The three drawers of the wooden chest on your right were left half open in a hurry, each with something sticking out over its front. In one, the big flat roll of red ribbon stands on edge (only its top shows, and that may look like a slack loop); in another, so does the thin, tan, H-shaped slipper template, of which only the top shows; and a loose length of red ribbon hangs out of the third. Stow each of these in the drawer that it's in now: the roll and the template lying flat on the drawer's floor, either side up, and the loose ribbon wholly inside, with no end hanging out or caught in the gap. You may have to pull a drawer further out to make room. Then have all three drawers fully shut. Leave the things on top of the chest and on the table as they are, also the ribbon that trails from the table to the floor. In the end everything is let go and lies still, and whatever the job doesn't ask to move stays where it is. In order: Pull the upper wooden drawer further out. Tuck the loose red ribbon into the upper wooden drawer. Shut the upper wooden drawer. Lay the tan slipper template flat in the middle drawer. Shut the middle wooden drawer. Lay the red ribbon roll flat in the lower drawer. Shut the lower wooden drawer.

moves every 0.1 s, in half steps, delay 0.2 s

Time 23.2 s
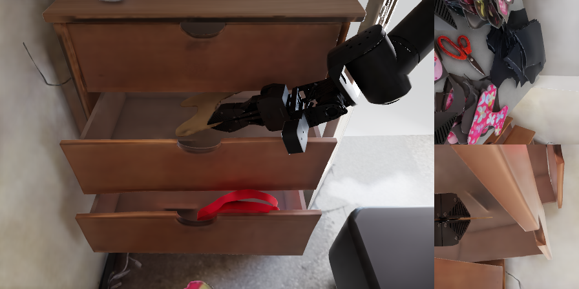C546 R496619384414546522457411518002e616539395 L535555197427559534541500591108e653538212

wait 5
R504506500498502498514
R508512498496504494507
R514522498492506488520
R516526494490506486515
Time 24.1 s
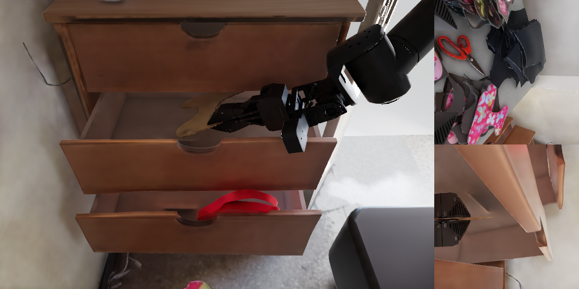C546 R496619384414547522457412519003e615539395 L535555197427559534541500591108e653538212

R518528494488508484530
R520532494488510482523
R522526490486510482530
R526520489484512482520
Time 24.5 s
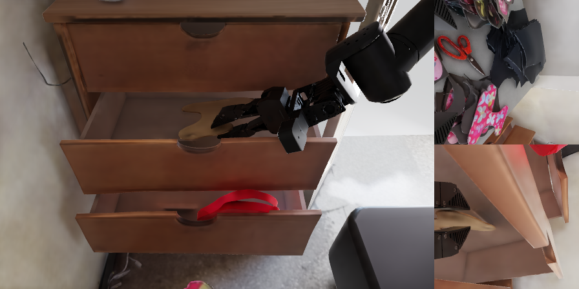C546 R501626384422559523447419527029e615539395 L535555197427559534541500591108e653538212

R532512487482514482513
R540510485482514482505
R544504481482514482500
R548504483482516480500
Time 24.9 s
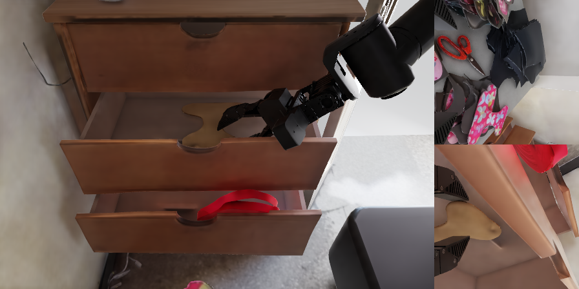C546 R506630383432570522440430539053e616539395 L535555197427559534541500591108e653538212

R536500487486512484500
R524498490490510490500
R512500494494506496500
R506500496
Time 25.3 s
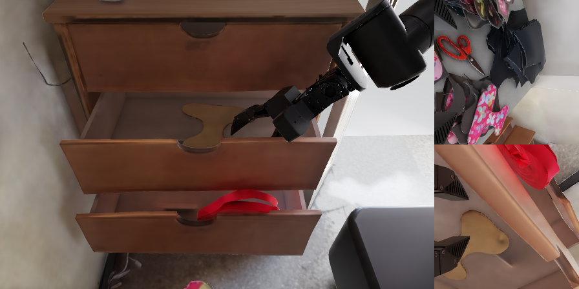C546 R514632380444581520436443552054e618539395 L535555197427559534541500591108e653538212

R502500496
R502500494
R502500496
R500500496
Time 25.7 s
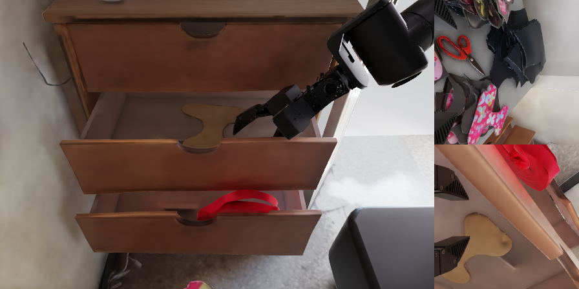C546 R516632380446582519436446555054e618539395 L535555197427559534541500591108e653538212

hold
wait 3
R502482496500498504500
R506462492502498508500
R512432490504498514495
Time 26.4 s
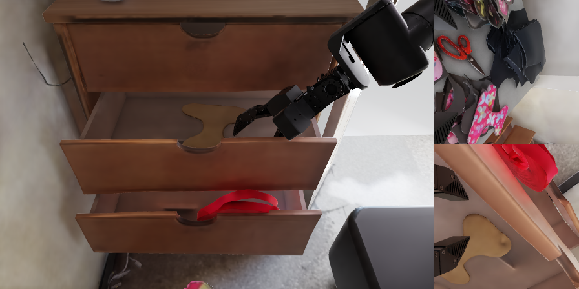C546 R516631379446582519437446555054e619539395 L535555197427559534541500591108e653538212

R516412484502498520495
R518396480502498522491
R524392480502498522493
R523398466500498524490
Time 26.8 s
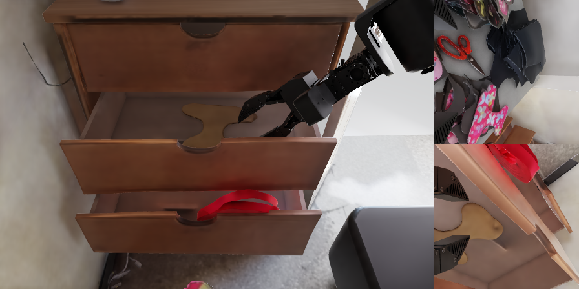C546 R518616376437575519443438554050e625538399 L535555197427559534541500591108e653538212

R525412458498498524493
R525440434494498520495
R528462413490498518500
R530484393484498516500
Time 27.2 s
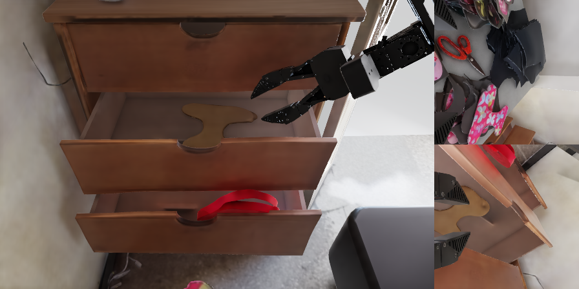C546 R521596369424563519454429553041e634537400 L535555197427559534541500591108e653538212

R530496383482498514500
R530508387482500514500
R528514393484500514500e539516433
R523548430488500510500
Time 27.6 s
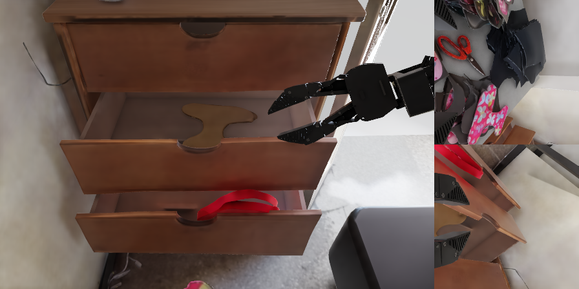C546 R526592349417554512463430561039e641541391 L535555197427559534541500591108e653538212

R515574462490498508500
R510598498492500506500
R506604508494500506500
R506598522494504504500
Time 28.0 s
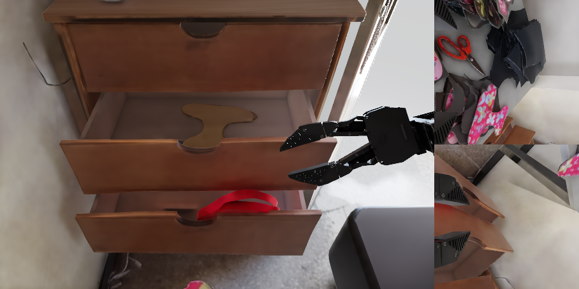C546 R529598336413548507468433567039e646543382 L535555197427559534541500591108e653538212

R501586528492508506500
R499546558490522506500
R502520586490532504500e500500502
R502502596486536504500e504498508
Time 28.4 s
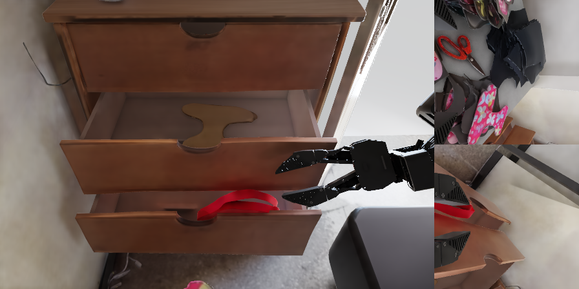C546 R529616338410544506473436572039e645544380 L535555197427559534541500591108e653538212

R504506604488538502500
R508510614490540502500
R512510608488538502500
R512510606488538502500e500498510
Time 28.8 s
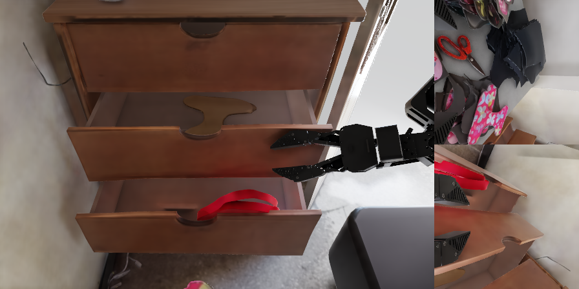C546 R528617357413543525497445583039e646544379 L535555197427559534541500591108e653538212

R512508610488540502500e494498514
R506502602492534504500
R502500596492532504500
R504502576494524502500
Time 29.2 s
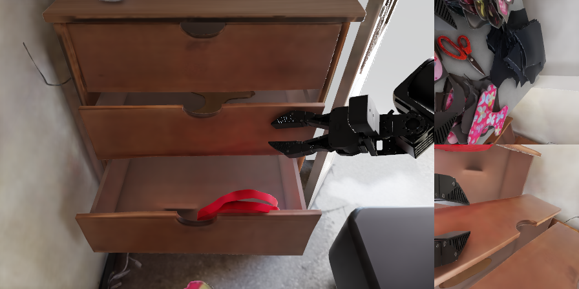C546 R530619376421545542520454586038e646543379 L535555197427559534541500591108e653538212

R505502560498514500500e489496526
R505502542500508500500e489494532
R499498532
R499498526
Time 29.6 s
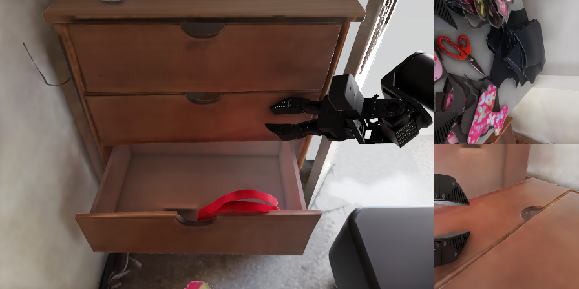C546 R531619388427546550533459585038e645543381 L535555197427559534541500591108e653538212

R502498524
R502498524
R502498524
R502498524
R502498524
R502498524
R502498524
R494500508502500498500
R488502492498496498500
R477504458494490498509
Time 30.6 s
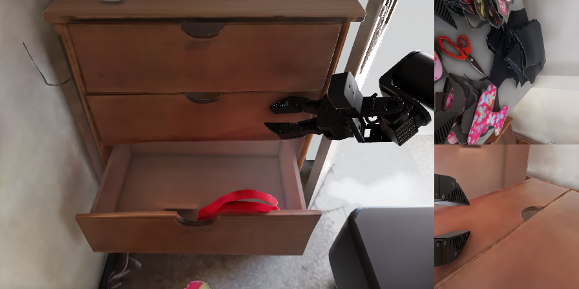C546 R531620388427547550532459585037e644543382 L535555197427559534541500591108e653538212

R468508423488482496509
R460510399482476496512e470502507
R458508395480472496508e466502511
R456506395480470496511
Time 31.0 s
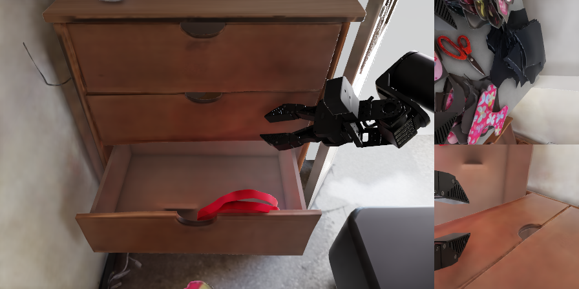C546 R527622378425552541524464590045e642544382 L535555197427559534541500591108e653538212

R458508395480472494508
R458510399482474494511
R460512403482474496508
R467528433482484492507
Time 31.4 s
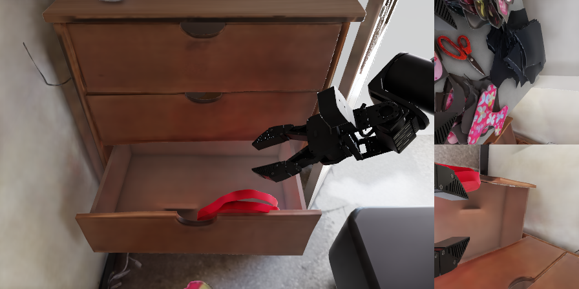C546 R519624357422560517504478597056e636544383 L535555197427559534541500591108e653538212

R475540463484494490500
R478550488488502488500
R480556500488506488500e450500485
R482550502490506488500e452498491
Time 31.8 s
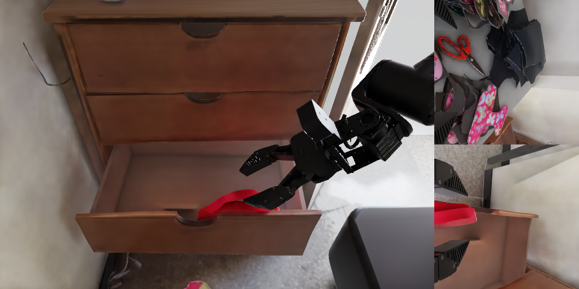C546 R513630345425566502493490599064e628545379 L535555197427559534541500591108e653538212

R482542504494504490500
R488530502494504494500
R492520500496502496500
R496510504
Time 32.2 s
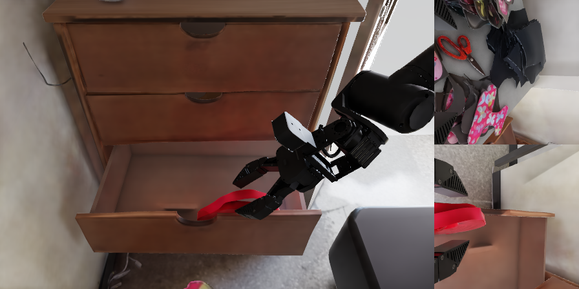C546 R510640344430572500497497600064e620545376 L535555197427559534541500591108e653538212

R496502502e490498508
Re492498508
R498500504
R500502506
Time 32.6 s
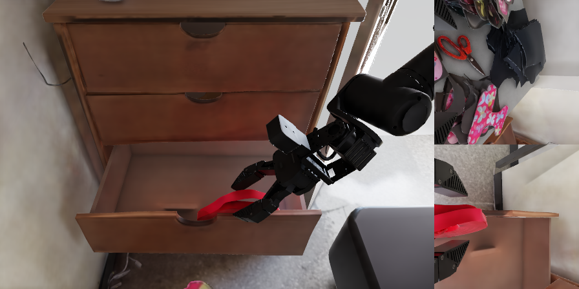C546 R510642344431573499498499600064e618545375 L535555197427559534541500591108e653538212

R500502506
hold
hold
hold
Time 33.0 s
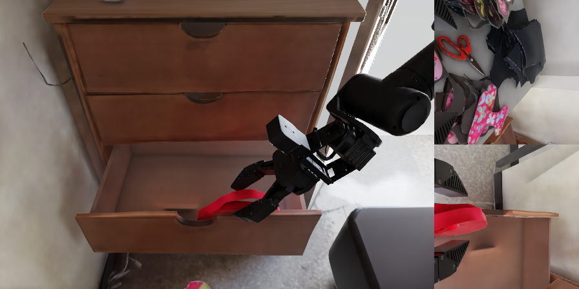C546 R510642344431573499497499600064e618545376 L535555197427559534541500591108e653538212

hold
R502502504500500500491
R504504508500500500491
R506504516500500500482
R508506522498500500486
R507504528498500500482
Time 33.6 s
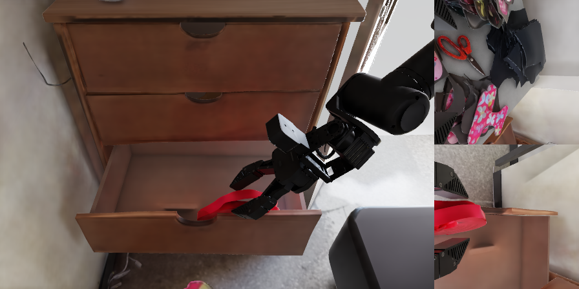C546 R509642346431572499497498600057e618545377 L535555197427559534541500591108e653538212

R505500532500500500487e499494530
R505502528500500500485e497494528
R506504524502500500490
R510514510500500500492
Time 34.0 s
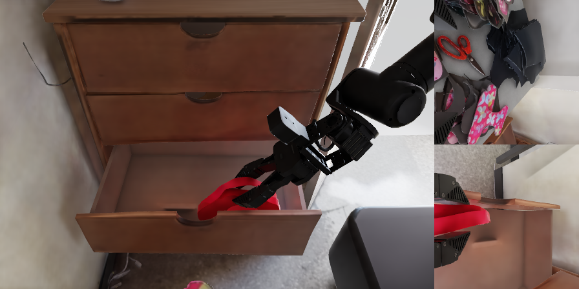C546 R511643351431572499498499600040e619544380 L535555197427559534541500591108e653538212

R516526504
R518530500
R516522494
R508512494498500498471
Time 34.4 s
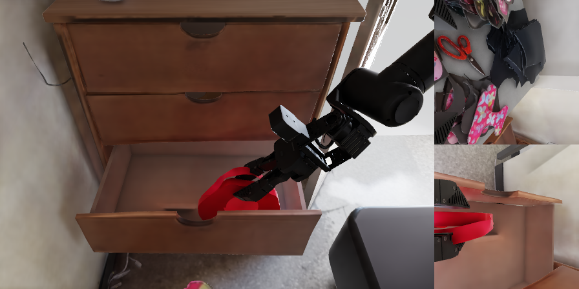C546 R512646355431572500498498600029e619544382 L535555197427559534541500591108e653538212

R504504494498500500471
R502502496500500500479
R502502496500500500482
R502502496500500500483
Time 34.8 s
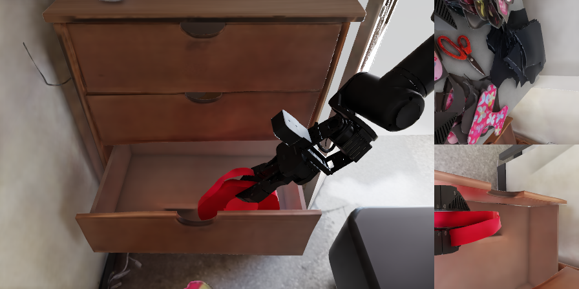C546 R513648355431572500498499600018e619544381 L535555197427559534541500591108e653538212

R502502496500500498483
R502492498
R502480500
R506480506510490502490
R510484510522482502490
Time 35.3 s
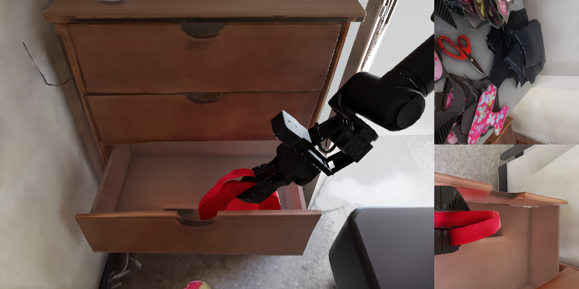C546 R514647354432573500498499600017e619544381 L535555197427559534541500591108e653538212

R520498508532476501490
R522504504538472501490
R522508506540468501490
R516506508540468501490
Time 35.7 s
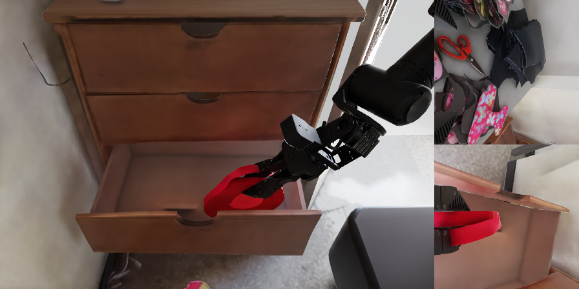C546 R517645356431573503488485598017e620543385 L535555197427559534541500591108e653538212

R510508514540470501490
R504512516540470501490
R491520528540470501490
R483526536540470501490
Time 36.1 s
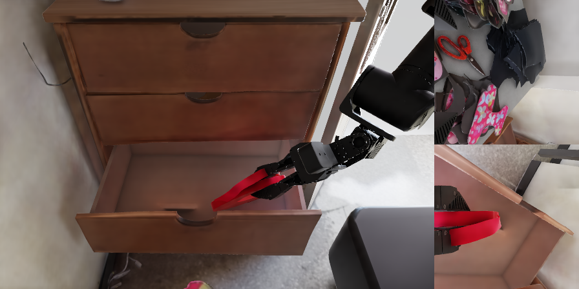C546 R521649359430571509465455582017e618542387 L535555197427559534541500591108e653538212

R473530541540470501490
R469532539540470501490
R469526535536474501490
R473522529530478501490
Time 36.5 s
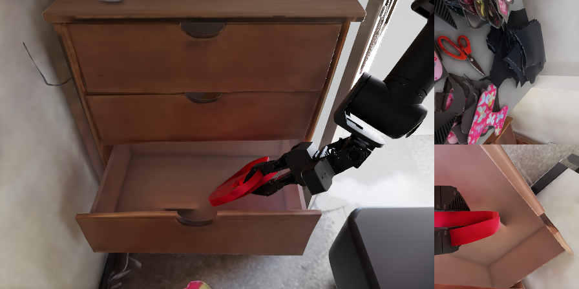C546 R519655367428568514450435557017e611542383 L535555197427559534541500591108e653538212

R480516520522484500490
R486510516516488500490
R490502506508494500490
R492498500
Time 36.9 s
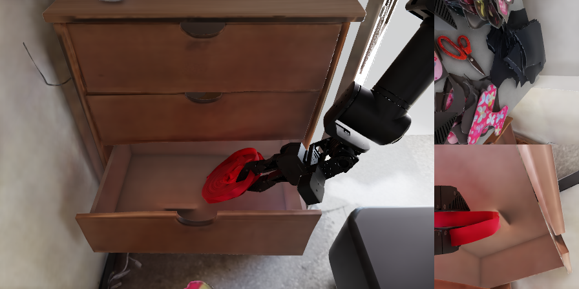C546 R515659372426565516443426536017e604542374 L535555197427559534541500591108e653538212

R494498496
R496498496
R496498498
R496498498
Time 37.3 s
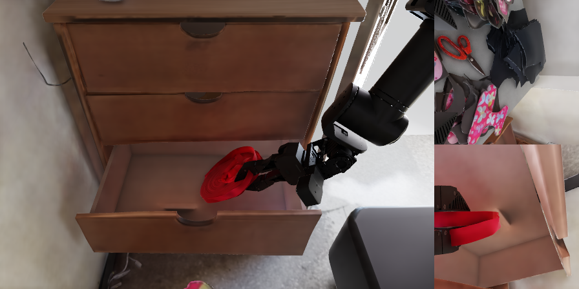C546 R515660373426565517442425533017e602542371 L535555197427559534541500591108e653538212

R496498498
hold
hold
hold
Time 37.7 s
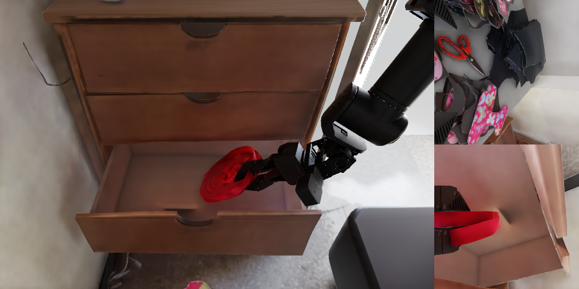C546 R514660373425565517443425533017e602542371 L535555197427559534541500591108e653538212

hold
R500502500500500500506
R500504500
R502508498500496496514
R502512498500494492512
R504518498502490484522
R504520498502488478517
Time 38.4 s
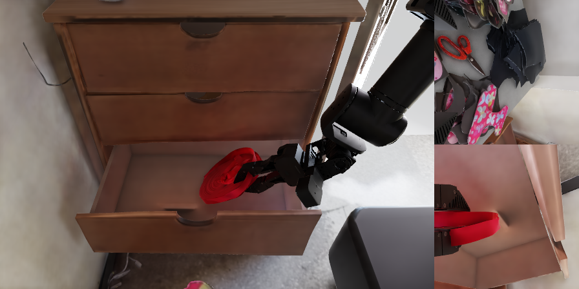C546 R514661372426566515441426532023e601541369 L535555197427559534541500591108e653538212

R502520496502488478524
R502518496502488480517
R504518494502488480524
R506516492502488480517
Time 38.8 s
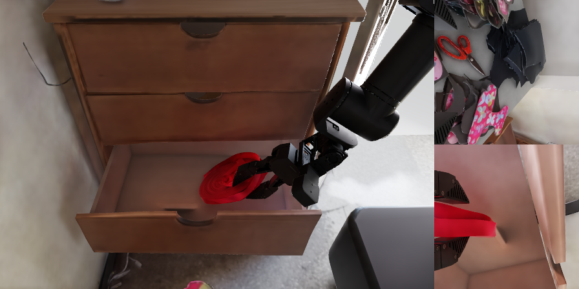C546 R516665371436576510428436526047e599540372 L535555197427559534541500591108e653538212

R508514492502488480513
R510512486502490480506
R512508486502492482500
R512504482500492484500
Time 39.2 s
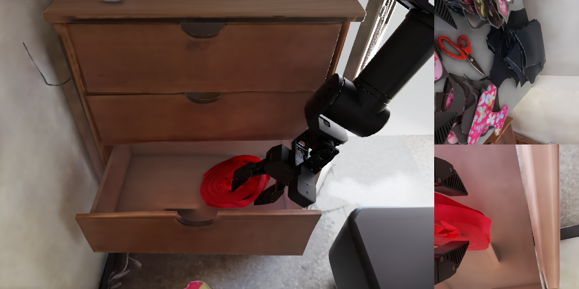C546 R518669368448585506417447518068e596539371 L535555197427559534541500591108e653538212

R514504480500492484500
R516504484502492484500
R516506480502492484500
R516506480500492482500
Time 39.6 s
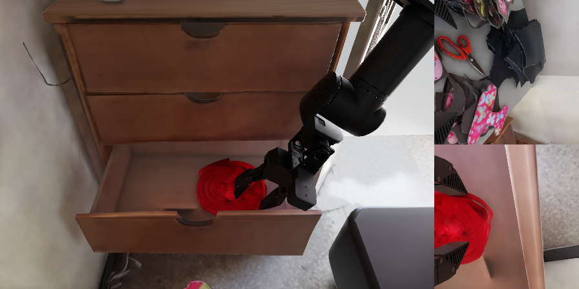C546 R521670364458591504410458513069e595538372 L535555197427559534541500591108e653538212

R516506480500492482500
R514504480500492484500
R514504484500494488500
R510504488500496492500
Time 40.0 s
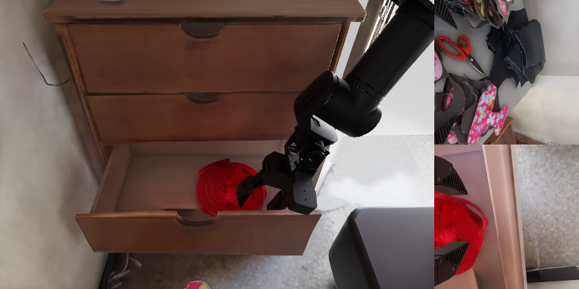C546 R524671360470595502405470507069e592537371 L535555197427559534541500591108e653538212

R506504494
R504502498
hold
R504502502
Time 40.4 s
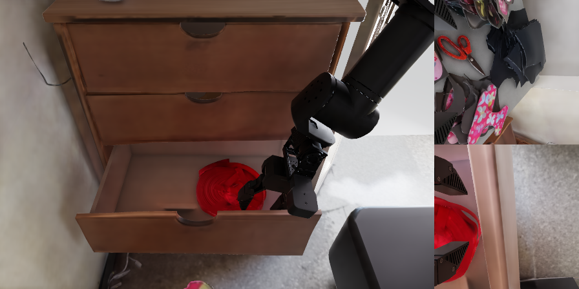C546 R526672358474597502404474505069e591536368 L535555197427559534541500591108e653538212

R504502504
R504502504
R504502502
hold
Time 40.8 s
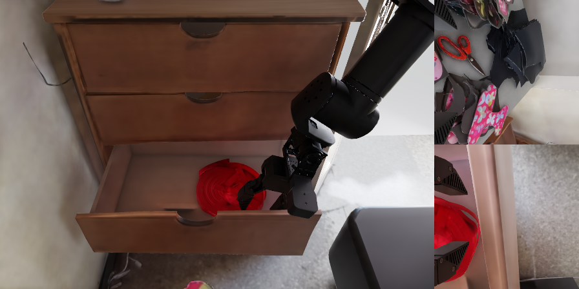C546 R526672358474597502404474505069e591536369 L535555197427559534541500591108e653538212

R502486500502506502500
R500472498502514508500
R498448490500526516492
R498432490502534520492
R498418484502538522486
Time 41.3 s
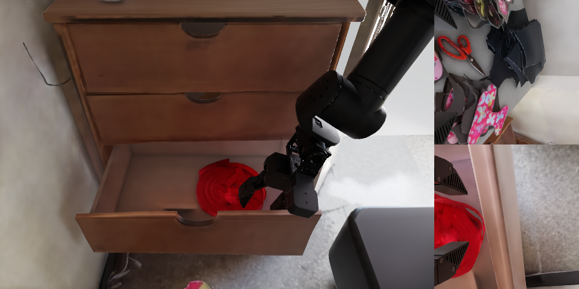C546 R525668359471595506405470512068e594537376 L535555197427559534541500591108e653538212

R498412484502542524490
R498410486502542524486
R500412488502544524490
R507422470498536522486
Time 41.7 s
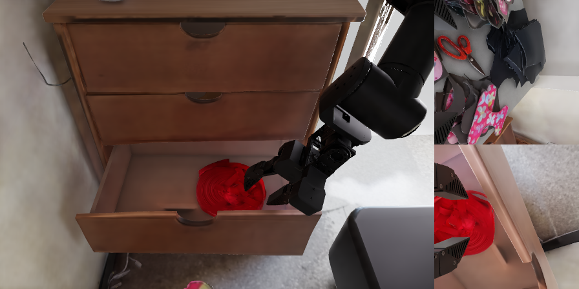C546 R524651359458589520418454535055e601539382 L535555197427559534541500591108e653538212

R515432460496528520490
R527454441492512516493
R538470421488500514500
R550484405486486510500
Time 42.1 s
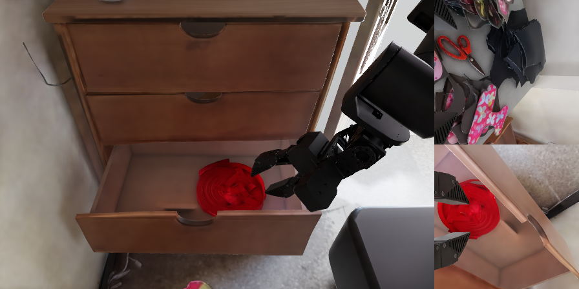C546 R525635354450581530437442551041e609543377 L535555197427559534541500591108e653538212

R556492393484476510500
R554500395486472510500
R554510405488474508500
R533538439488478508500
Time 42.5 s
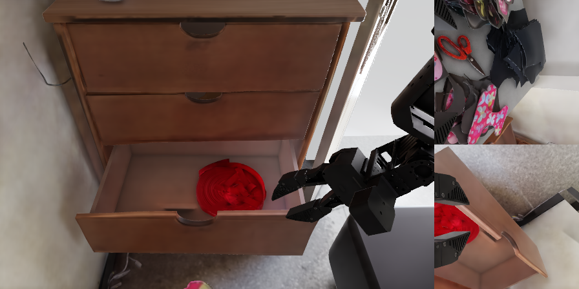C546 R534632334441579516436442551040e618545377 L535555197427559534541500591108e653538212

R519568472490482506500
R510592508496486504500
R506600512496486504500
R499580532496498506500
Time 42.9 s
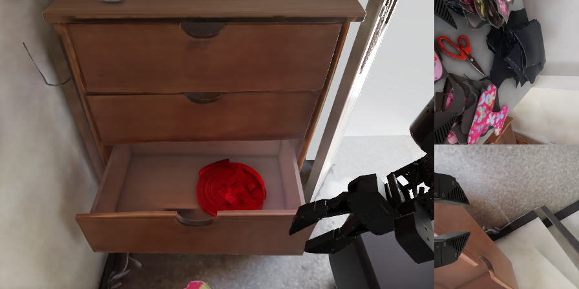C546 R540641322436577499432443546040e621545378 L535555197427559534541500591108e653538212

R501560548498510506500
R503530572498526504500
R506512590498538504500
R504502598498544504500
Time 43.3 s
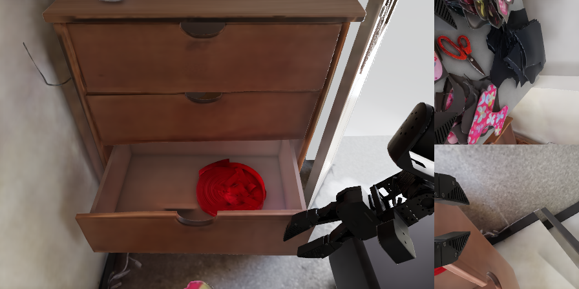C546 R540655329433574498435442548040e621546376 L535555197427559534541500591108e653538212

R506506612500546504500
R510506616500546502500
R514508612500546502500
R512506610500546502500
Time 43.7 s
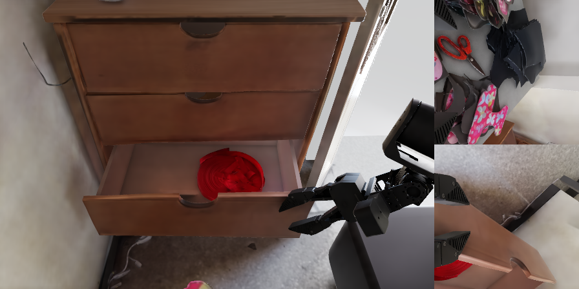C546 R539655346432571515454442567039e626546376 L535555197427559534541500591108e653538212

R514506608500544502500
R514506610502544502500
R514506612502546502500
R514506606500544502500
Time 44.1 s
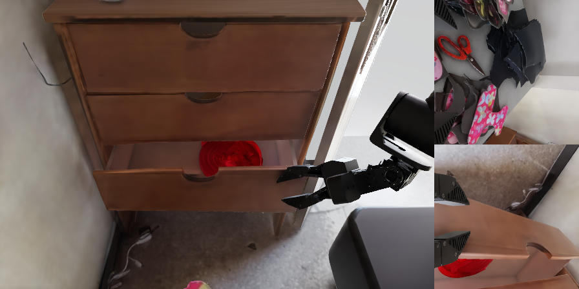C546 R540655365437570534478442578039e628546375 L535555197427559534541500591108e653538212

R512504600500540504500e484498510
R508502580502528502500e484496516
R503498564504516500500
R501498546502510500500
